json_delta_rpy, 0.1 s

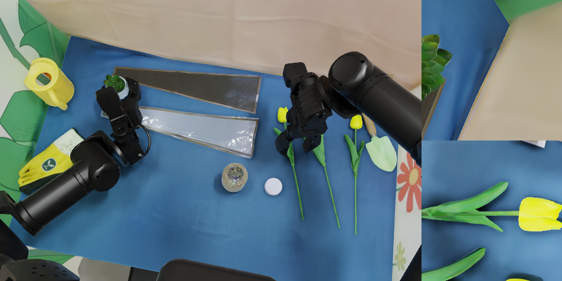R 433 -161 74, -18 -6 -98, 32 -95 0, 51. L 538 358 27, 72 46 -53, 54 -84 1, 63. Camera 154 12 1011, 27 5 -96, 18 -98 0

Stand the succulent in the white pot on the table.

{"right": {"position": {"x": -0.7, "y": 0.3, "z": 0.2}, "rotation": {"roll": 0.0, "pitch": 0.1, "yaw": 0.2}, "grip": 0.46}, "left": {"position": {"x": -1.3, "y": 0.3, "z": 7.8}, "grip": 0.44}}
